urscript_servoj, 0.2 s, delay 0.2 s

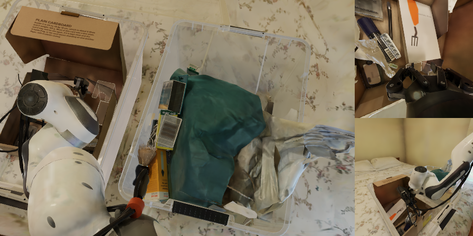R joints 52 45 -10 -94 -12 155 148, 567 506 14, 36 6 -93, 93 -2 35, 60. Camera 267 132 958, 32 8 -94, 25 -97 0
servoj([0.9128, 0.7804, -0.1757, -1.6459, -0.2159, 2.7034, 2.5821])
rq_move(81)

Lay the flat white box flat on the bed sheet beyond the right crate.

servoj([0.8561, 0.7103, -0.1210, -1.6865, -0.1395, 2.7852, 2.5032])
rq_move(37)
